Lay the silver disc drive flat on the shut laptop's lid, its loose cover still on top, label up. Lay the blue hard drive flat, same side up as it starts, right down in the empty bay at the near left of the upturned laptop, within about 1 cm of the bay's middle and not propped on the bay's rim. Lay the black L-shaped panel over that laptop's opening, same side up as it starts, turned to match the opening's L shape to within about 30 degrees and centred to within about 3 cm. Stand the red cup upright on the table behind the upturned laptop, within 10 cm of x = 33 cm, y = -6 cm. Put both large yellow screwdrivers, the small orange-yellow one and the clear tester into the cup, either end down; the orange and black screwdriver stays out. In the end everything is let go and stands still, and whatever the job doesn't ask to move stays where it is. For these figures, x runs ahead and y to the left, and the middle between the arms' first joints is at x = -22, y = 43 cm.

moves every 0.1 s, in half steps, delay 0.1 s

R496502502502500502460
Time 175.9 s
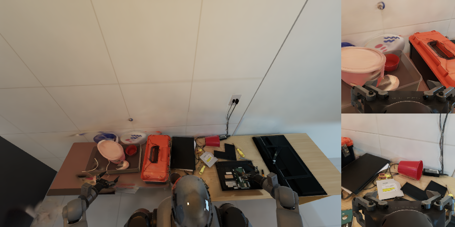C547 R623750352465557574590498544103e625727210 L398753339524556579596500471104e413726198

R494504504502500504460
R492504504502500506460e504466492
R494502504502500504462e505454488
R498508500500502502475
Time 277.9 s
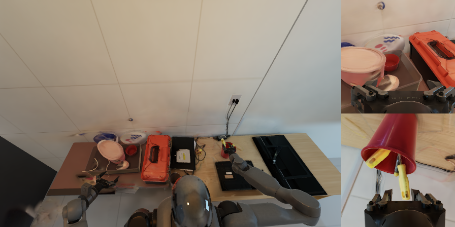C547 R617776413502544590404526489040e655696278 L398753339524556579596500471104e413726198

R498466500e500624428
R492468500e498634428
R496468500e498650424
R496476498e500678416
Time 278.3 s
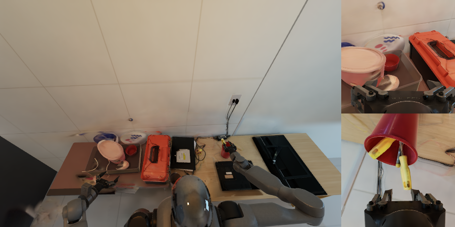C547 R618768414502543590404526489040e654690278 L398753339524556579596500471104e413726198

R496488498e504700412
R496502496e507720406
R498504496e509726405
R498504496e509726405
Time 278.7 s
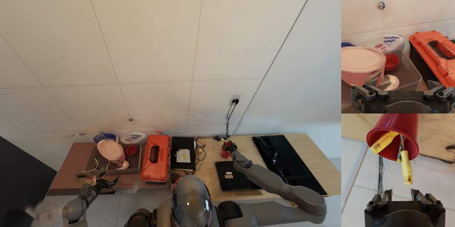C547 R618766414502543590404527489040e653685279 L398753339524556579596500471104e413726198

R498504496e509730403
R496504496e511732403
R498504498e511734403
Re511734403
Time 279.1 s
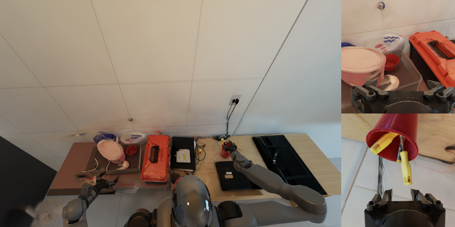C547 R617767413502544590404527489040e653685279 L398753339524556579596500471104e413726198

Re509732403
Re509730403
Re509730403
Re509730403
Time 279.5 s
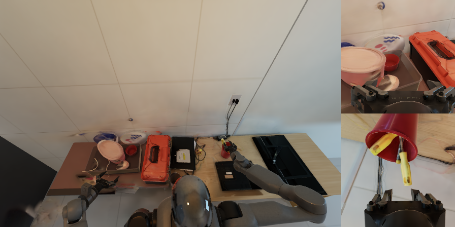C547 R617767413502544590404527489040e653685279 L398753339524556579596500471104e413726198

Re509730403
Re509730403
Re509730403
Re509730403
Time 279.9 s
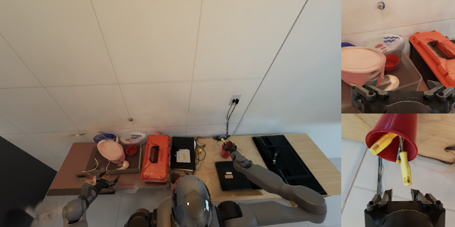C547 R617767413502544590404527489040e653685279 L398753339524556579596500471104e413726198

Re509730403
Re509730403
Re509730403
Re509730403
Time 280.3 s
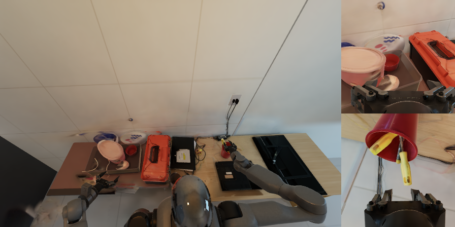C547 R617767413502544590404527489040e653685279 L398753339524556579596500471104e413726198

Re509730403
done
